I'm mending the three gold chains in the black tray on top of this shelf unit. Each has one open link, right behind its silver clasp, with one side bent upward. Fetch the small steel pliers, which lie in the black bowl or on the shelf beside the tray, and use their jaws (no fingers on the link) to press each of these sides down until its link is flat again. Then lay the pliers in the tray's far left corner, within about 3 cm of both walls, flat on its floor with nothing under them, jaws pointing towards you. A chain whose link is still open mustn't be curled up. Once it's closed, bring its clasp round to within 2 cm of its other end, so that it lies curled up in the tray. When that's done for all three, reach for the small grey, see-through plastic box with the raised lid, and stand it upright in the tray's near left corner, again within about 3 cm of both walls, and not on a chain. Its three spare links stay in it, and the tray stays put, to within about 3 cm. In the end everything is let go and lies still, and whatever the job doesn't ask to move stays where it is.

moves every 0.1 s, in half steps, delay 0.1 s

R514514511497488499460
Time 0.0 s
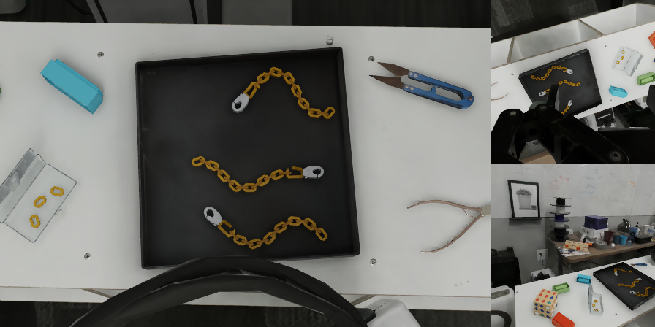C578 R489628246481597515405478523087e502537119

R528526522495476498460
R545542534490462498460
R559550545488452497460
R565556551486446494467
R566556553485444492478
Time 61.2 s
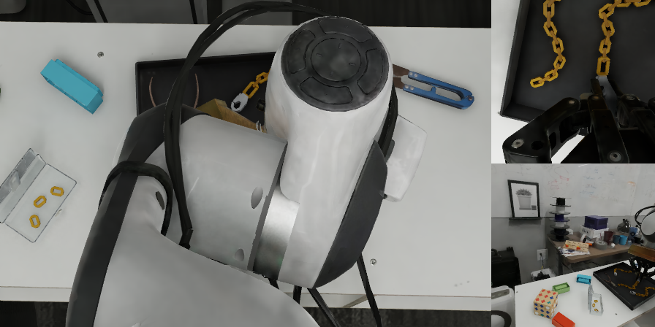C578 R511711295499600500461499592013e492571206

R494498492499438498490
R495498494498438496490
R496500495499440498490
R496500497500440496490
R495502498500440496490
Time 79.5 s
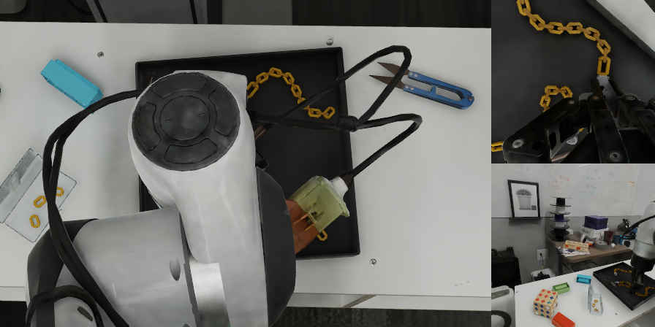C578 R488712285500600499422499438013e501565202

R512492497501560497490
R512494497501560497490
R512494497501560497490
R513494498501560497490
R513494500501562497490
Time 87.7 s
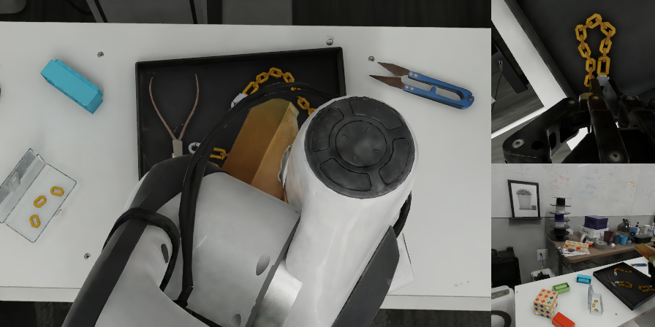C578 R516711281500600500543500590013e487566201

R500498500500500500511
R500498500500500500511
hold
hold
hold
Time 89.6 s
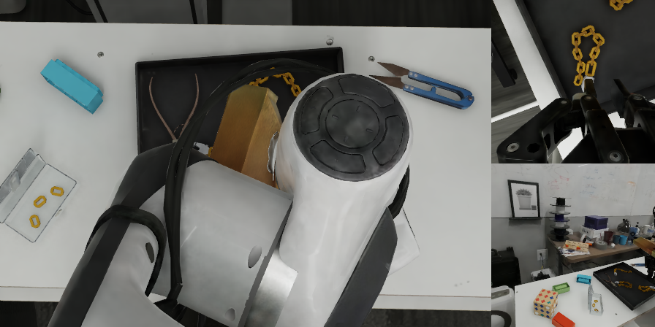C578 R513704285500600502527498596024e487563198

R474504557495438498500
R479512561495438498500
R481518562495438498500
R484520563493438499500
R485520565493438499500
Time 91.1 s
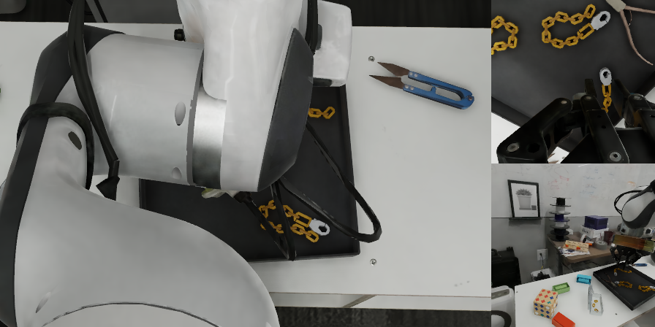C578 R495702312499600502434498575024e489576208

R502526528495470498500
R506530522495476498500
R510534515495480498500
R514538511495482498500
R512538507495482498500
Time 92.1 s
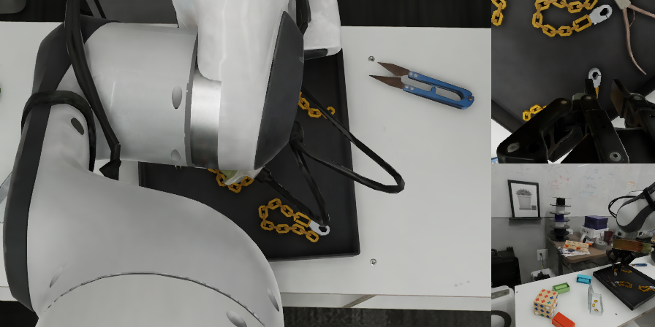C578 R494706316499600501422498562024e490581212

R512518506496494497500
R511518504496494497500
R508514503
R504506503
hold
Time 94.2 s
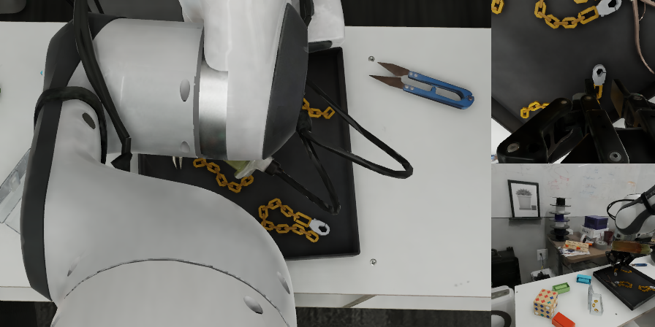C578 R495709317500600500419500559024e491584213

hold
hold
hold
hold
hold
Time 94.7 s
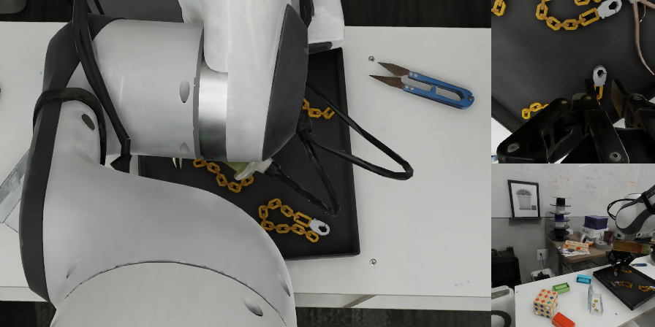C578 R495708317500600499419500559024e491584213

hold
R497504499500502500506
R496508495500504500506
R494508496
R493512495
R494514496503506501500
R495512498503506501500
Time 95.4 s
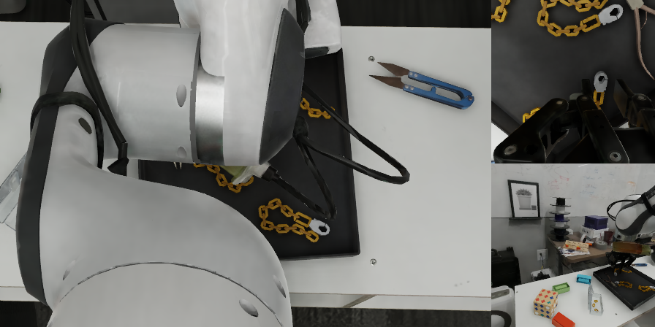C578 R495709315500600498419501559030e491583213

R496516500503506501500
R496518500
R496514502
R495512504
R496510506
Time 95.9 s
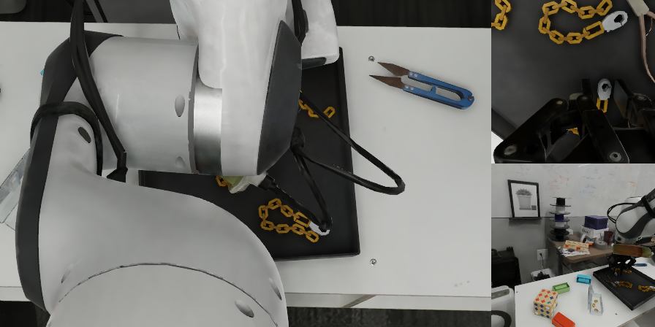C578 R494711314501600498420501560030e491583213

R495508509
R495506509
R495506509
R496506506
R496508506
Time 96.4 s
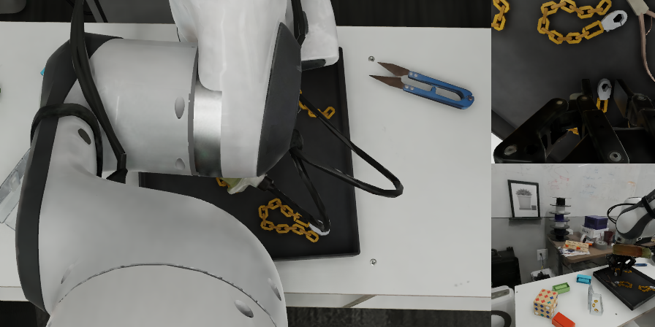C578 R494711314501600499420501561030e491584213

R495508504
R497506504
R497504504
R497502504
R498500505
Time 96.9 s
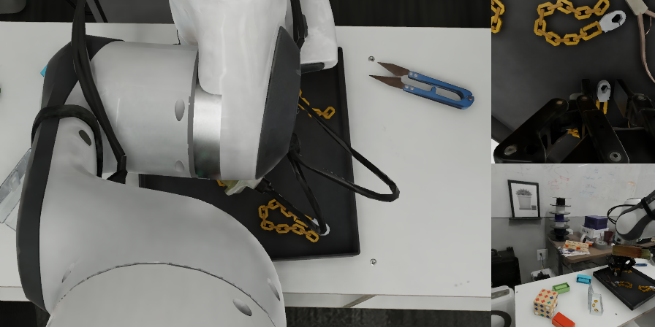C578 R494712314500600500421500562030e491584213

R500500504
R500498504
R500498504
R500500504
hold
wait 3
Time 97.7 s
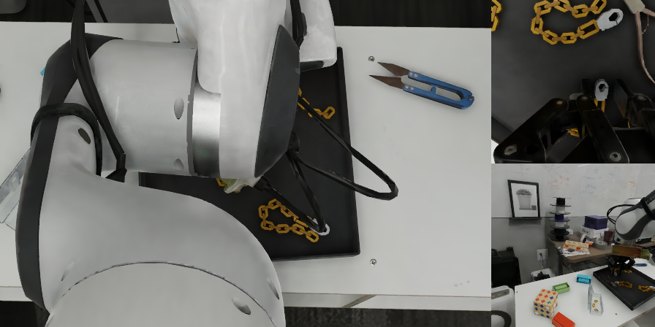C578 R494712315500600500421500562030e491584213

hold
R502498499498500501470
R501498497498500501470
R501498497498500501473
R501498497498500501483
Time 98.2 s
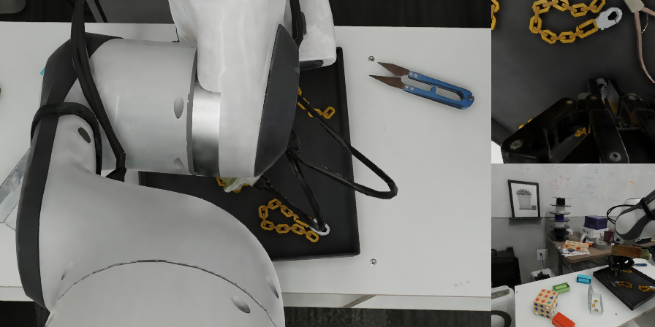C578 R494712315500600500421500562014e491585213

R501498497498500501487
R501500497500500500487
R502500499500500500487
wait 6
R497494499500482500490
R495490498500466500490
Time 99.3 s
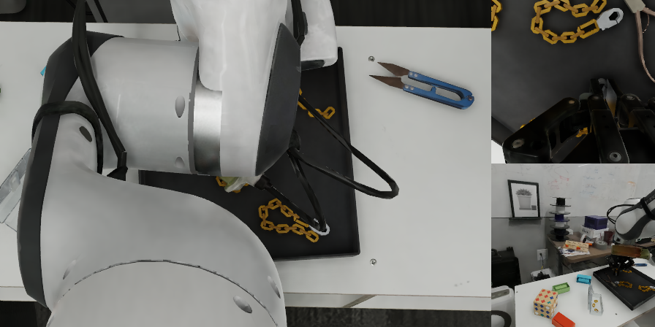C578 R494712315500600500421500561013e491585213

R493490499500454500490
R494488501500448500490
R497490499499446498490
R501490497501444497490
R504490494501444497490
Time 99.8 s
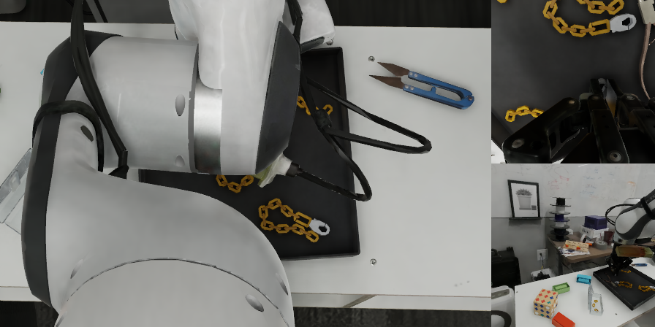C578 R493712315499600500407499537013e492585213

R505490491501444497490
R506490488501444497490
R507490488501442497490
R509490482501442497490
R512490479501442497490
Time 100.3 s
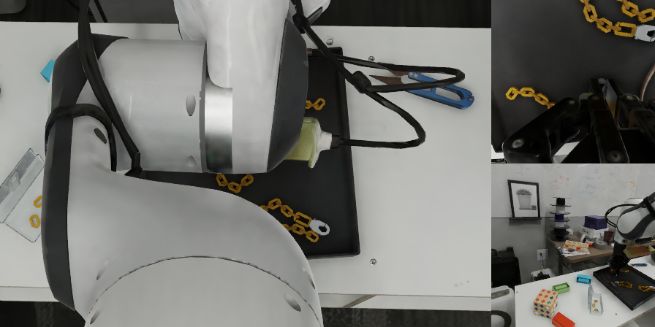C578 R493712315499600499400499503013e495584214

R515490475501442497490
R516490472501442497490
R516490470503442496490
R516490468503442496490
R517490467503442496490
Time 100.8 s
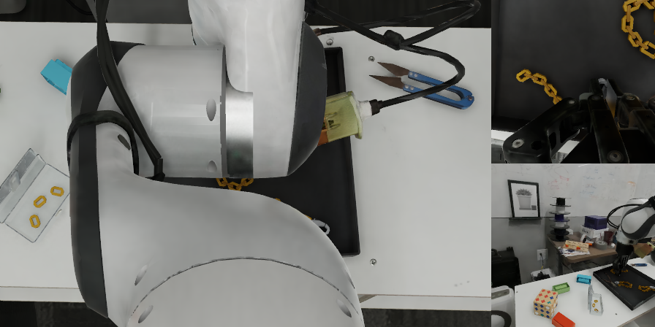C578 R496712313499600498405498468013e499583213

R519490466503442496490
R519490466504442498490
R521490465504442498490
R522490467504442498490
R522488467503442496490
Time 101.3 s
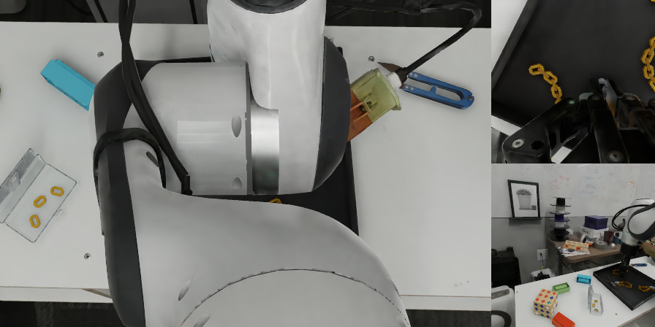C578 R500712310499600498422498438013e504581212

R523488469503442496490
R521488470505442497490
R522488472505442497490
R523488473505442497490
R524488477505442497490
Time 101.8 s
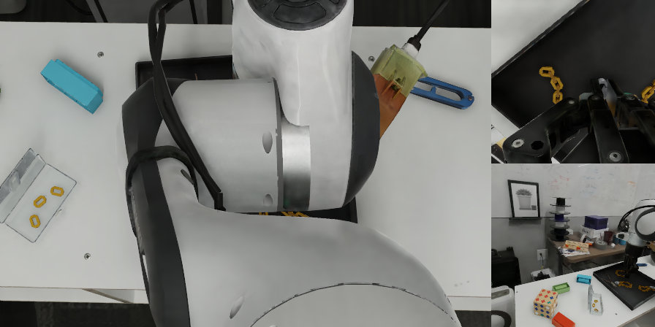C578 R504712307499600498448498415013e509579211

R524488482505442497490
R525488488505444497490
R523488493505450497490
R518488496503456496490
R513490500503464496490
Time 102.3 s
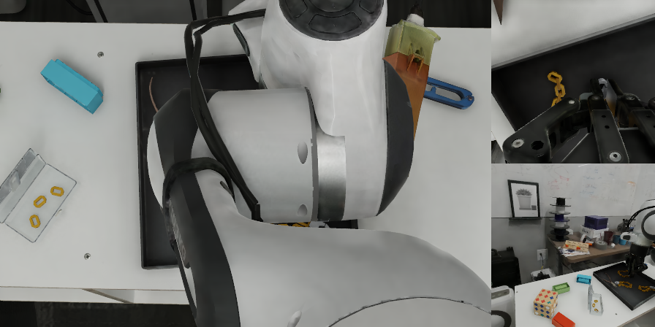C578 R510712305499600498478498402013e514578209

R511492504503470496490
R510492506503474496490
R511492508503478496490
R506494508501484497490
R503494507501490497490
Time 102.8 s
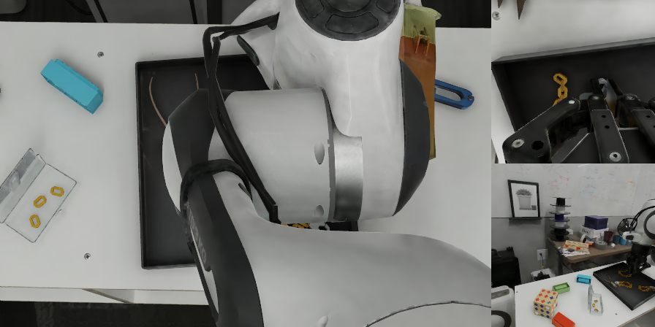C578 R512712306499600499494499400013e516578209

R501496506501494497490
R499498507503496496490
R498498505
R498498505
R498500505
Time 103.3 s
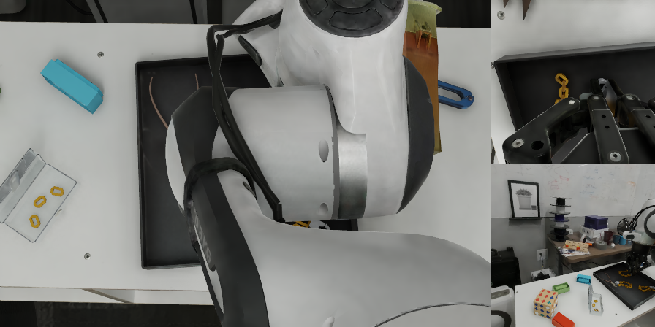C578 R513711306499600499497499400013e517578209

R500500504
hold
hold
hold
hold
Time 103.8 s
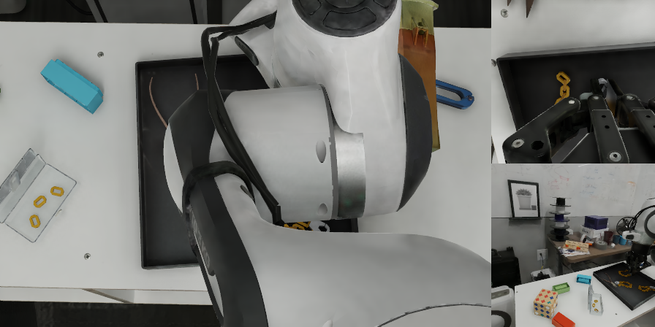C578 R513711306500600500498500400013e517578209

hold
hold
hold
hold
hold
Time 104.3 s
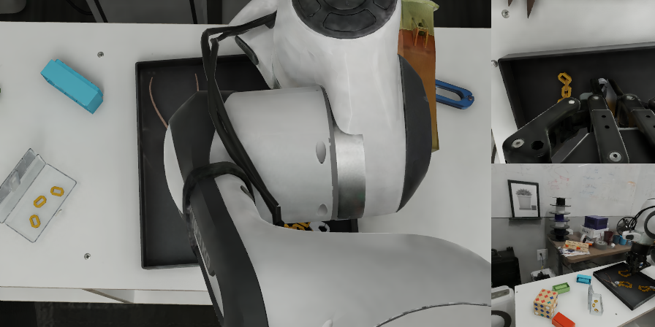C578 R513711307500600500497500400013e517578209

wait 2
R504500509498494501490
R511500517498488501490
R514500524498486501490
R517500521497484499490
R514502515496488500490
R511502513496488500490
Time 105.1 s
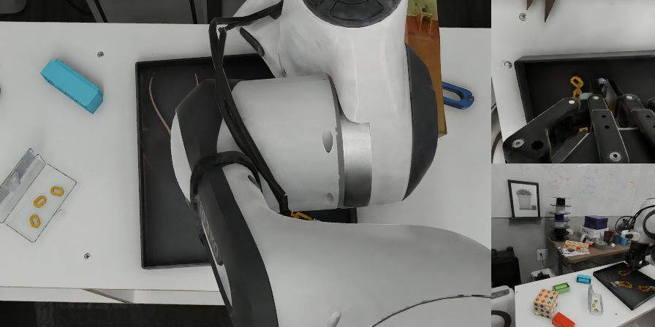C578 R514711310500600501502501400013e518580210

R510500511496490502490
R511500513496490502490
R511500513496490502490
R509500509496492500490
R504500505496494500490
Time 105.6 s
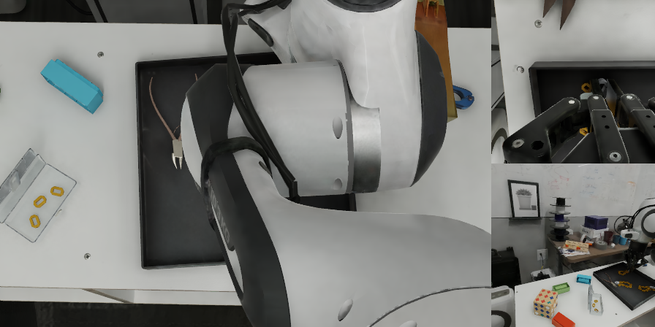C578 R516711313500600502505502400013e518582211

R502500499496494500490
R501500497496494500490
R500500496496494500490
R500500496496494500490
hold
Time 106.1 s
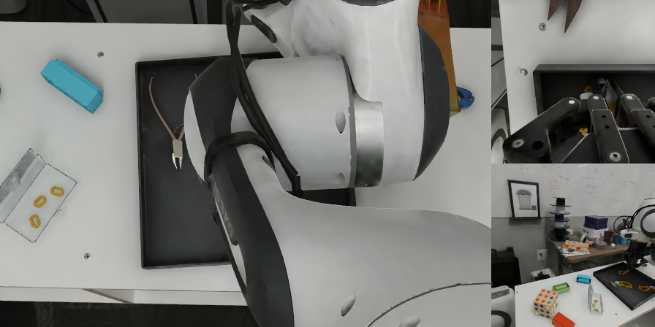C578 R517711313501600501506501400013e519583211

hold
hold
hold
hold
hold
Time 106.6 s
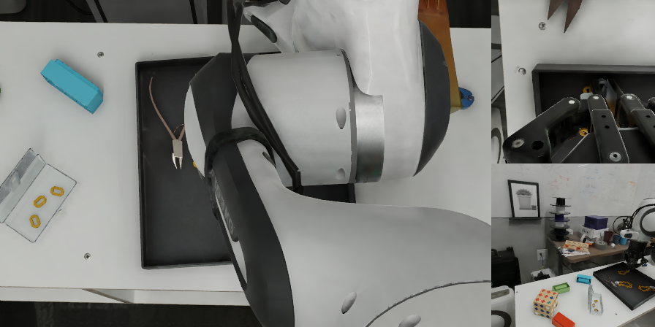C578 R517711313501600500508500400013e519584211

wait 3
R497498499500502500514
R497498499500502500511
R497498499500502500511
hold
hold
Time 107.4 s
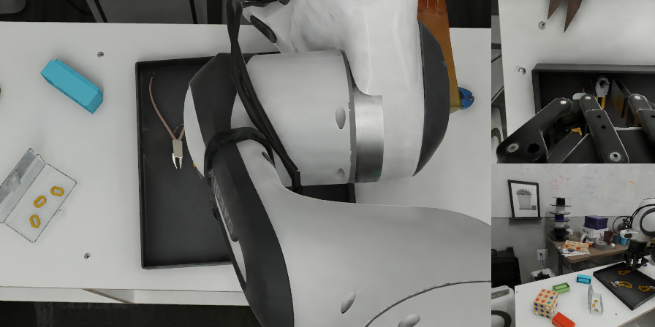C578 R517711313501600500508500400024e518584211

hold
hold
hold
hold
hold
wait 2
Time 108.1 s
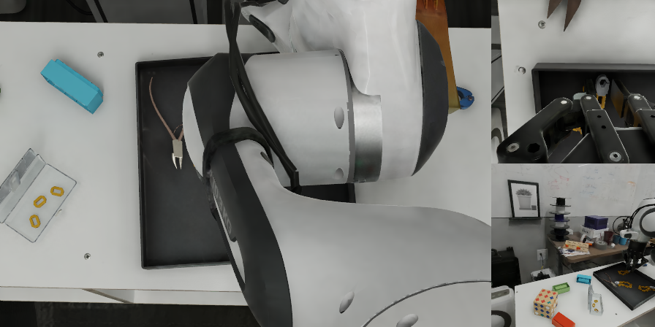C578 R517711313501600500507500400024e518583211

hold
R501478497
R502458495500502500500
R501420493503512501500
R500390491503520501500
R470398479503526501500
R442420468502526499500
